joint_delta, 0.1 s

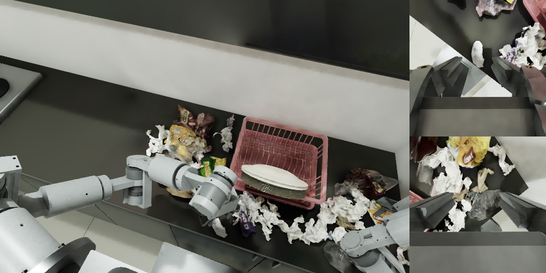R joints 141 -93 -39 -111 -51 138 -15, 399 -492 162, 0 -3 -100, -70 -71 2, 74. L joints 32 107 -31 -90 -50 116 -144, 260 26 109, 0 0 -100, 66 -75 0, 54. Camera 15 -10 981, 53 18 -83, 33 -94 0

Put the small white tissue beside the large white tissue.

L514494514519510473511501
